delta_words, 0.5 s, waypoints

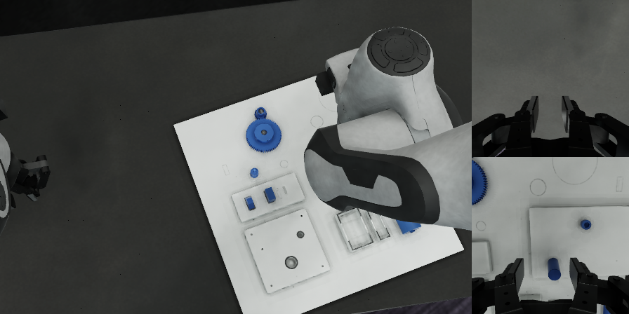R 186 918 324, 2 100 0, 94 -2 34, 48. L -309 826 221, 0 100 0, 94 0 35, 26. Camera 1007, 0 95 32, 100 0 0

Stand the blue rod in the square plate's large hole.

R right 16 down 3 near 16 tipleft 1 open 1 L right 0 open 1
